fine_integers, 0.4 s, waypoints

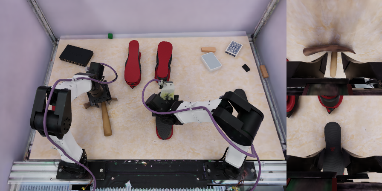R 282 -49 24, 72 -1 -70, -2 -100 0, 64. L 315 247 20, 25 2 -97, 29 -95 6, 51. Camera -165 15 956, 49 3 -87, 1 -100 -3
28204,-4871,2364,28896,-313,12208,6392,31469,24658,2050,30620,4731,3922,5093

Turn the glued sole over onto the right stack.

28204,-4871,5364,28886,-149,12245,3040,31069,24656,2050,30599,4648,3573,5084
